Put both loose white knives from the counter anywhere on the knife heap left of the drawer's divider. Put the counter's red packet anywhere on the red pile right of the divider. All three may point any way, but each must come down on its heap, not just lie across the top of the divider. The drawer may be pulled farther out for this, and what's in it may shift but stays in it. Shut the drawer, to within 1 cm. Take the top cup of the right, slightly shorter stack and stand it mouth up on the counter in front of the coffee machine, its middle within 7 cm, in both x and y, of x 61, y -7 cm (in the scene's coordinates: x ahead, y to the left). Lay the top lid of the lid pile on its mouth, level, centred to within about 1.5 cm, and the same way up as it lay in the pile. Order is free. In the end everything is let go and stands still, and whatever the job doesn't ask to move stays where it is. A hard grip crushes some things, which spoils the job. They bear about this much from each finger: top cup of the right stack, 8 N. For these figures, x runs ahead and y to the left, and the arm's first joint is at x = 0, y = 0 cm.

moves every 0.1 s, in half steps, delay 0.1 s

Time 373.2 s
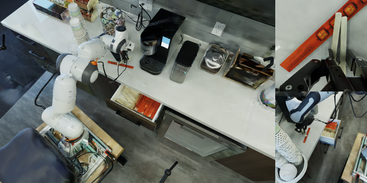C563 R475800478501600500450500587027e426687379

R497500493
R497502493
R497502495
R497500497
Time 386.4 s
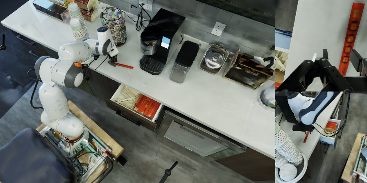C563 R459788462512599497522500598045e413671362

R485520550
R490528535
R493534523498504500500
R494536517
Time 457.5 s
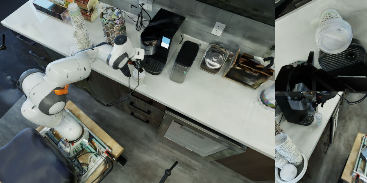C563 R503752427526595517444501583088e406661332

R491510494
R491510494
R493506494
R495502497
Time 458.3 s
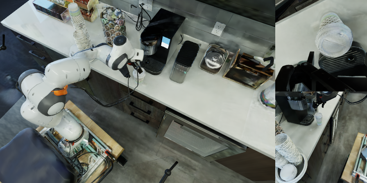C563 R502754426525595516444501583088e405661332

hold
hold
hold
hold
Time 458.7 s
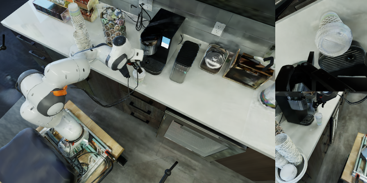C563 R502753426526595517444501583088e405661331

hold
hold
hold
hold
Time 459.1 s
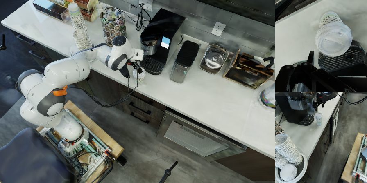C563 R502753426526595517444501583088e405661331

hold
hold
hold
hold
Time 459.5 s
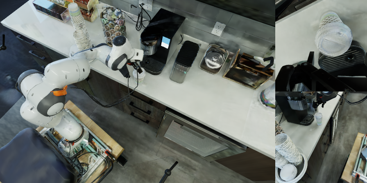C563 R502753426526595517444501583088e405661331

hold
hold
hold
hold
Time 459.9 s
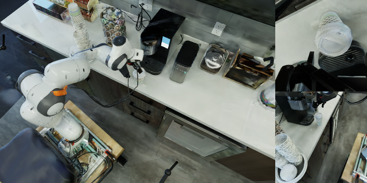C563 R502753426526595517444501583088e405661331

done
